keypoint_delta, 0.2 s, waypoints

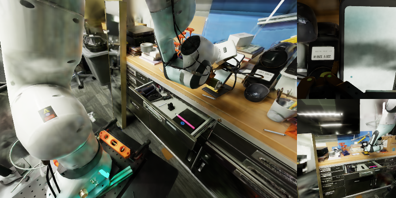R 389 292 573, 75 49 45, -51 0 86, 81. Camera 429, -2 65 76, 100 3 0

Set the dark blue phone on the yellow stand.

R500501501488501518510500481
